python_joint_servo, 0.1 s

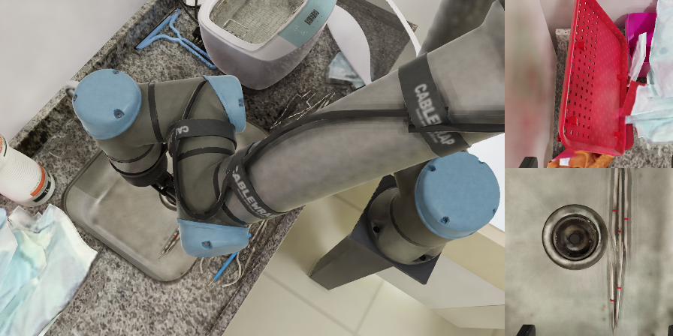R joints -48 -98 -124 -47 91 132, 424 -95 181, 0 0 -100, -100 0 0, 88. L joints -45 -53 -111 -85 71 41, 372 364 538, 50 0 -87, 0 -100 0, 88. Camera 157 4 874, 20 -30 -93, -83 -55 0
right.servo_j([-0.831, -1.709, -2.161, -0.818, 1.580, 2.307])
right.gripper.move(0.088)
left.servo_j([-0.784, -0.920, -1.936, -1.478, 1.238, 0.712])
left.gripper.move(0.088)

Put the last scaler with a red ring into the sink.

right.servo_j([-0.832, -1.550, -2.064, -1.070, 1.580, 2.307])
right.gripper.move(0.087)
